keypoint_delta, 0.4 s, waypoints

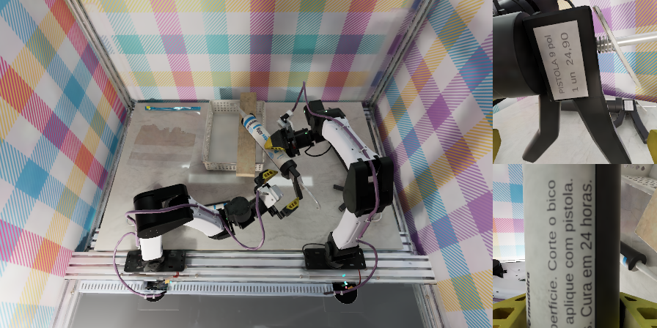R 71 732 491, -93 33 -14, 30 94 18, 49. L 118 782 380, 80 -7 59, 60 16 -79, 100. Camera 980, -1 86 51, 100 1 0

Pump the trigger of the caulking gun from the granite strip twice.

R500500500513541507487461492 L517505514501509497505508500
